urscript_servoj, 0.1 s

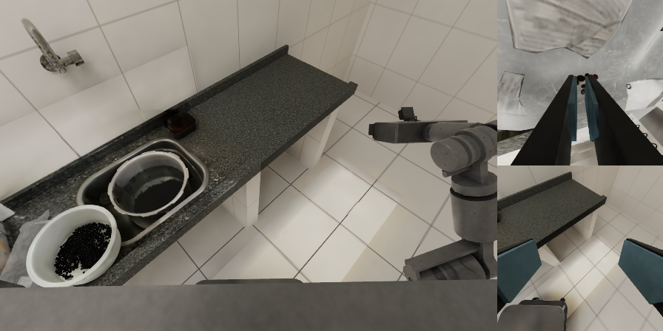R joints 131 -88 69 106 0 -99 -160, 534 -388 353, 74 1 -67, 2 -100 1, 82. L joints -75 -69 56 -92 -32 97 4, 146 647 41, -4 -17 -98, 45 -89 13, 7. Torso joints 111. Base. Camera 77 -2 816, 59 0 -81, -1 -100 -1
servoj([2.2922, -1.5399, 1.2010, 1.8476, -0.0033, -1.7305, -2.7952]) # right
rq_move(0) # right
servoj([-1.3109, -1.2110, 0.9734, -1.6009, -0.5655, 1.6999, 0.0744]) # left
rq_move(232) # left
set_torso([0.111])
set_base([0.000, 0.000, 0.0000])

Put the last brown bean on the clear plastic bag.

rq_move(233) # left
set_base([0.000, 0.000, -0.0006])
